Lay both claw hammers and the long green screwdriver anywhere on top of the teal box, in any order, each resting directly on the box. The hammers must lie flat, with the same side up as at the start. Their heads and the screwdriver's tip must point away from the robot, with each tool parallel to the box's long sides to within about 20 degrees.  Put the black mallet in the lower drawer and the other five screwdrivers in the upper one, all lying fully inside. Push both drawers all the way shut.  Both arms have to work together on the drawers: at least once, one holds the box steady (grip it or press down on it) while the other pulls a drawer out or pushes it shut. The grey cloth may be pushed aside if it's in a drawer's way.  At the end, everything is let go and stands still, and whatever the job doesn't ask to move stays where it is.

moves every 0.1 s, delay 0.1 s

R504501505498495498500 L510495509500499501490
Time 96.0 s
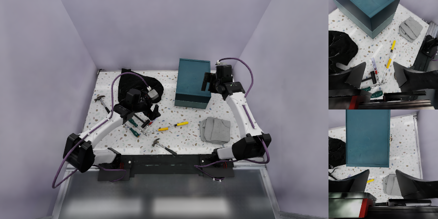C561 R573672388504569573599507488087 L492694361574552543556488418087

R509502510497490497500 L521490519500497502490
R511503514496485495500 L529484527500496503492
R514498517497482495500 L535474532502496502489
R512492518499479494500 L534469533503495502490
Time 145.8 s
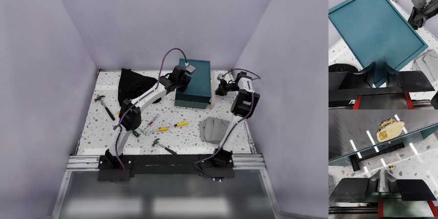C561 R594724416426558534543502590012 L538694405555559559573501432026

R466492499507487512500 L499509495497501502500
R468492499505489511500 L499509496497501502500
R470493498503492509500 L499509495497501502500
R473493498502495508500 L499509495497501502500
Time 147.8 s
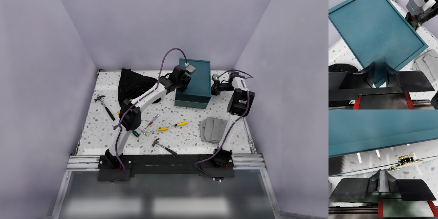C561 R582722417418549528532500595012 L538694405555559559573501432026

R495499500 L500507497
R495499500 L500507497
R495499500 L500507497
R495499500 L500507497
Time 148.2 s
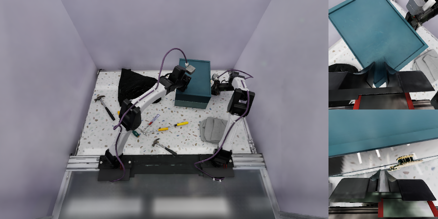C561 R582722417418549528532500595012 L538694405555559559573501432026

R496499500 L500507497
R496499500 L500507497
R496499500 L500507497
R495499500 L500507497
R496499500 L500507497
R514487498503499500500 L500507497
R532475497505499498500 L500507497
R533462500510499492524 L500507497
R532460503514500486524 L500507497
R528471501514502480538 L500507497
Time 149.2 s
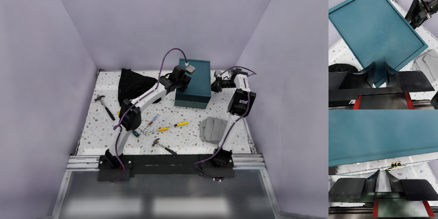C561 R582712418416545530530493595026 L538694405555559559573501432026

R528469503516503475522 L500507497
R529464510520503471536 L500507497
R529461517523503468522 L500507497
R529481515516504473515 L500507497
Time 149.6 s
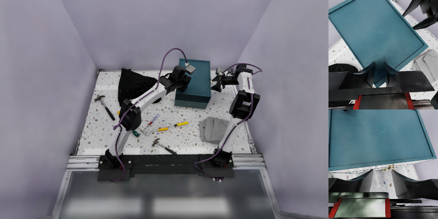C561 R583695417422549538527471592076 L538694405555559559573501432026

R531503511508505478500 L500507497
R531518509502506483500 L500507497
R531523508499506485500 L500507497
R531522507499506486500 L500507497
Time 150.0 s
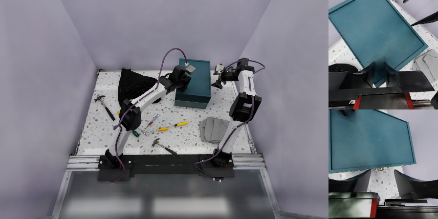C561 R582691418425551542524462589076 L538694405555559559573501432026

R531520507499506486500 L500507497
R530520506499506487500 L500507497
R526519505498505489500 L500507497
R522517504498505491500 L500507497
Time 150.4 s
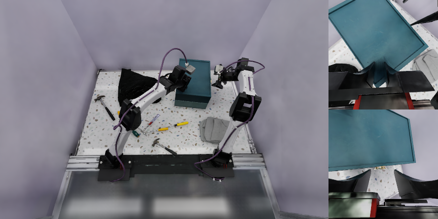C561 R584692420429555543522459588076 L538694405555559559573501432026

R519515502497504493500 L500507497
R514512502497503495500 L500507497
R507508500498502497500 L500507497
R502502500 L500507497
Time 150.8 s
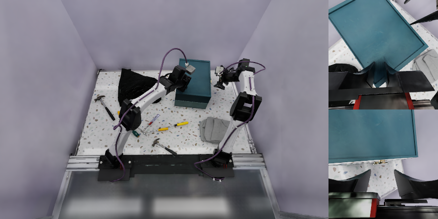C561 R589697420433560544523460589076 L538694405555559559573501432026

R499496500 L500507497
R498495500 L500507497
R497495500 L500507497
R497495500 L500507497
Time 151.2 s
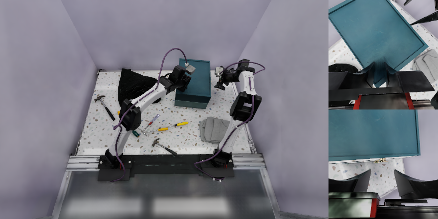C561 R590698420434561544523460589076 L538694405555559559573501432026

R497495500 L500507497
R497495500 L500507497
R498495500 L500507497
R498495500 L500507497
R498495499 L500507497
R492500504501498501500 L500507497
R487504508502496501500 L500507497
R484507511502496501500 L500507497
R485507510502496501500 L500507497
R485511510502496501500 L500507497
R488514510501496502500 L500507497
